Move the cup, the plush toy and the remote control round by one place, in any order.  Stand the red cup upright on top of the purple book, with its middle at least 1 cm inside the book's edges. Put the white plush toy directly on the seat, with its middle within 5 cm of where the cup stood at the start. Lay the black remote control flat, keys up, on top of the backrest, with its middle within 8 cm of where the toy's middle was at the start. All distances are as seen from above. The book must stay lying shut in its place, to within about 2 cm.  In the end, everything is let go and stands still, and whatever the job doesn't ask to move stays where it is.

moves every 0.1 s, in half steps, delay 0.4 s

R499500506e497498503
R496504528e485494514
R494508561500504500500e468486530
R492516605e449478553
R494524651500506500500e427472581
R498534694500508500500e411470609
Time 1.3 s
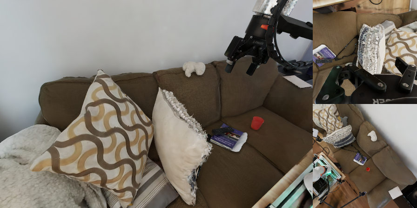C534 R567551377482598495406482471089e673477306

R509550730500510498500e401474640
R528570760500512498500e400484669
R521556696498508499500e425492637
R542574712498508499500e431504652
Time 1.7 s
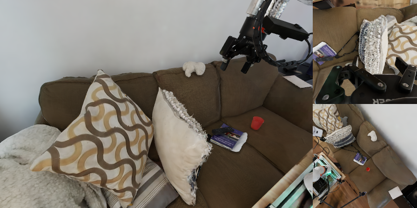C534 R567553390481598497405481474089e668475312

R569592732501510496500e441520670
R557568684503506497500e459520631
R592598710503508495500e465536656
R629630726503510493500e476554676
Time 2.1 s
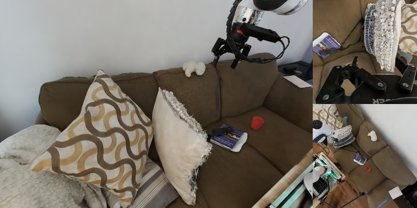C534 R572563422481598498404481481089e656472330

R604602679503508495500e486548641
R646634694501510496500e503568664
R681662696501510494500e520590674
R640624652503506493500e521574635
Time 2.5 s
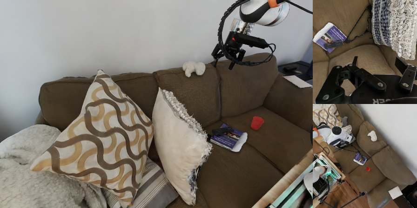C534 R585576450482598500402482487089e651475350

R681656651503508493500e538596643
R713682639502508491500e554616643
R666638605503506493500e544594607
R701664595500506492500e561612609
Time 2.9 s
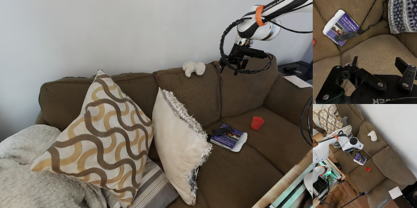C534 R609597476485599501401485494089e651483371

R719680576500506490500e573628602
R666634558502502491500e557600575
R685654543502502489500e568614570
R691662525500502490500e574622561
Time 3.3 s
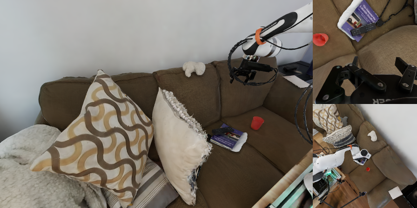C534 R638622492489599502401489500089e658497389

R703672508500502490500e580630553
R700670494500502490500e582632542
R673652486500500492500e573620532
R631618488500498492500e556598520
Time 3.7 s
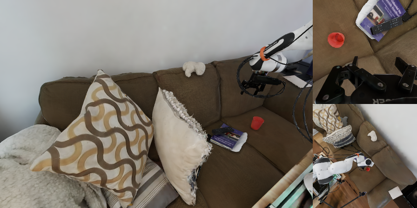C534 R667645497494600501400494504089e668512400

R584574499501496494500e536570512
R542534513501496496500e516540507
R517506521
R509494521
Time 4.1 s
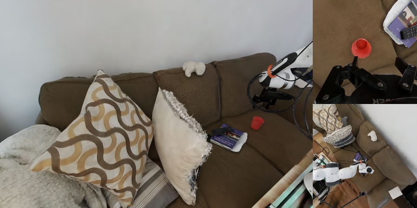C534 R696670493498600499400498507089e678527406

R508492517
R507494511
R506496509
R505498505
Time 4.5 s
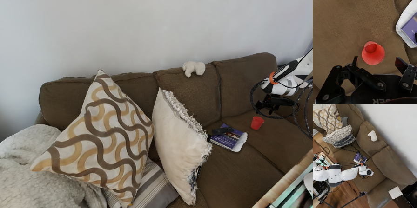C534 R703678492499600499400499508089e682535407

hold
hold
hold
hold
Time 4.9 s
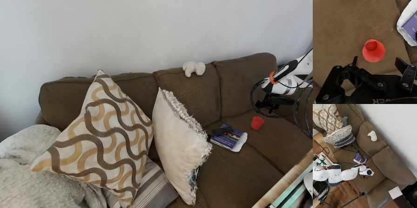C534 R703677493500600500400500507089e682535407

hold
hold
R499528502
R495556505
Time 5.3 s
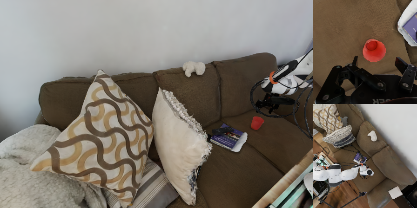C534 R704677494500600500400500506089e682535407

R493582506
R494594508
R496576511
R502564516
R507552519506502499500
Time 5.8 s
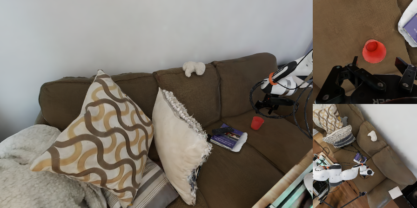C534 R703680493500600499400500506089e682538408

R507544519506502499500
R506532515506502499500
R505530513506502499500
R505526513506502499500
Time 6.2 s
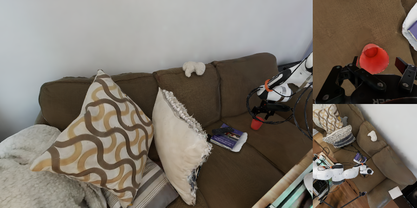C534 R702692492499600497400499505089e682548409

R505524511506500499500
R505524511
R505518511
R505518511
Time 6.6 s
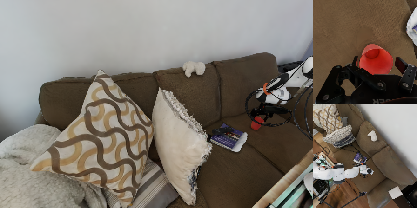C534 R702697493499600497400499505089e682553409

R505518511
R504516509
R502512510
R502508510
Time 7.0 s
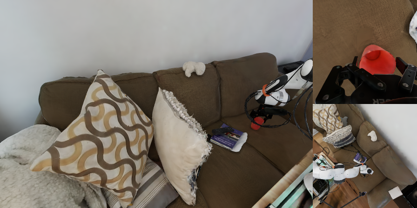C534 R702700493499600498400499505089e682556409

R502504510
R502502510
R502502508503502497460
R501502506503502497460
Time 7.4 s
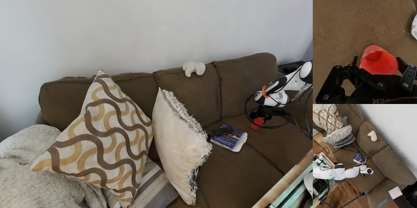C534 R702701493499600498400499505089e682558409

R501502504504502499460
R500502502502502500460
R501502498500502500460
R501502498500502500460
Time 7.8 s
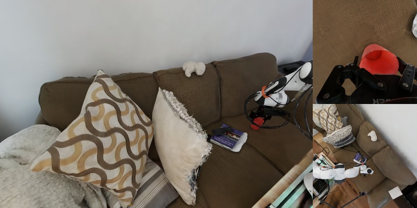C534 R702702494499600499400500505080e682559409

hold
hold
hold
hold
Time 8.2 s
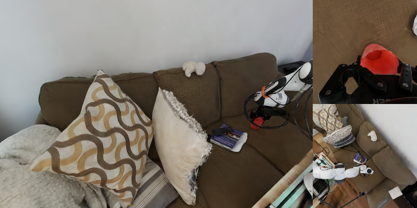C534 R702702495500600500400500505075e682559409

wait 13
R499474496500502500490
R499448496500506500490
R489416490498508500490
R476386485498510500490
R449374477496512501490
R428374465496512501490
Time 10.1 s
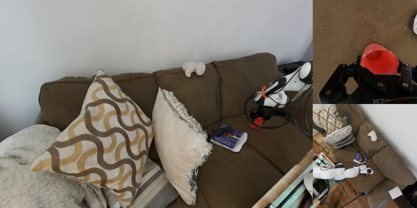C534 R703701495500600500400500506075e682558409

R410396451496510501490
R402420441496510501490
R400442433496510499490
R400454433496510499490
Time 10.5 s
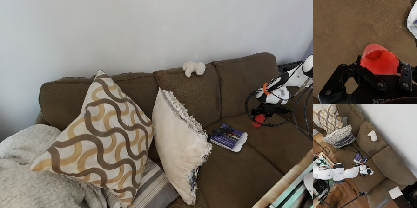C534 R702693495501600501401501511075e681549410

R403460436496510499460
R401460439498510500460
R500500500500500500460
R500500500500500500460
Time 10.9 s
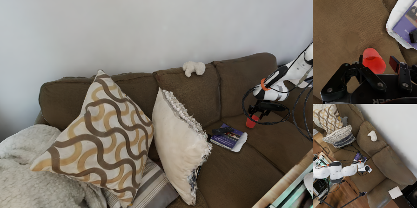C534 R689686489501600500401501516063e675537409

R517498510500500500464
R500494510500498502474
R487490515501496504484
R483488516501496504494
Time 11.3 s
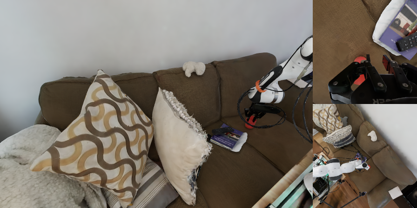C534 R680686483502600499402502520031e669533409

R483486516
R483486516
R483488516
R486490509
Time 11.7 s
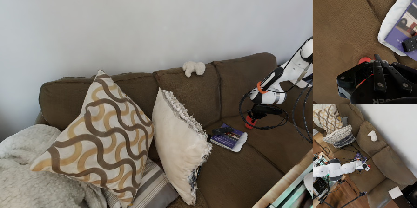C534 R683687482503600499402504521000e670534410

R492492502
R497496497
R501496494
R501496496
